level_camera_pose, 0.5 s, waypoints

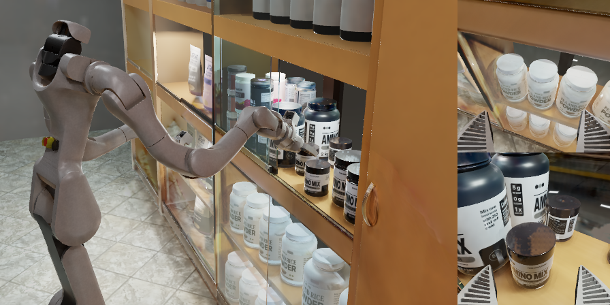R 277 692 1908, 43 55 71, 85 1 -52, 110. L -124 882 2183, 55 67 50, 67 0 -74, 119. Base. Camera 813, 0 34 94, 100 0 0
R569673727543555571585501448110 L469720796555567550567500426119 B500500500

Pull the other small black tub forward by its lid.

R568674729543555572585501448111
